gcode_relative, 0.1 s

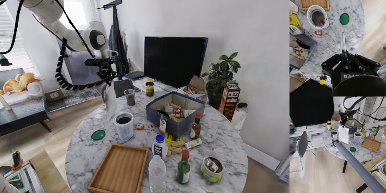R 572 275 271, 0 0 -100, -43 90 0, 9. Camera 153 -401 572, 66 58 -48, 64 -77 -6

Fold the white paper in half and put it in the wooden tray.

G91 G1 X-12.7 Y-2.8 Z0.6 A0.0 B0.1 C-2.1 S0.2
